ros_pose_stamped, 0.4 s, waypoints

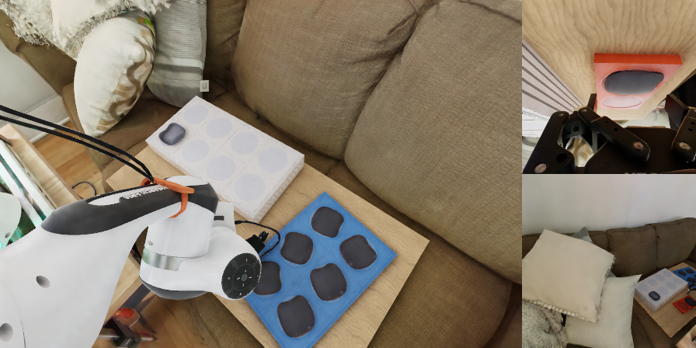R 276 -178 229, 0 70 -71, -100 1 1, 87. Camera 278 -518 880, 30 42 -86, 70 -71 -11
pose: {position: {x: 0.2756, y: -0.1779, z: 0.2290}, orientation: {x: -0.650, y: 0.657, z: 0.272, w: 0.266}}
gripper: {position: 0.0870}

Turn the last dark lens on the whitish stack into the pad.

pose: {position: {x: 0.2772, y: -0.1685, z: 0.3171}, orientation: {x: -0.468, y: 0.788, z: 0.352, w: 0.189}}
gripper: {position: 0.0876}
